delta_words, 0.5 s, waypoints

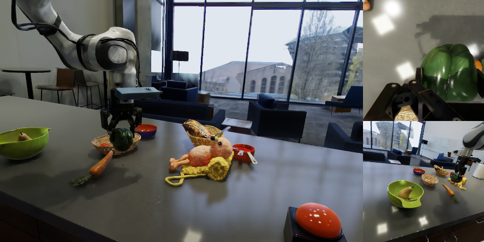R -189 267 738, -1 100 -4, -75 -3 -66, 69. Camera 400, 1 26 97, 100 -4 0

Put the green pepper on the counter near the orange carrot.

R right 21 down 68 near 73 tipaway 2 ccw 1 tipright 1 close 40
